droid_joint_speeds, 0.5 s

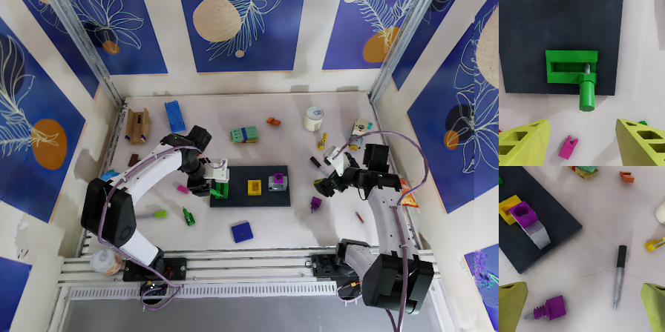R joints -11 58 43 -41 -36 -48, 265 -261 156, 55 49 -68, 71 -70 8, 92. L joints -28 92 70 -61 10 63, 259 139 105, 2 -20 -98, -100 -1 -2, 53. Camera -169 -15 949, 51 1 -86, -2 -100 -2

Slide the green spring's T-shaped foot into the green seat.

[0.01, -0.01, -0.01, 0.01, 0.01, 0.01, 0.00, 0.00, 0.01, 0.01, -0.01, 0.01, 0.01, 0.43]
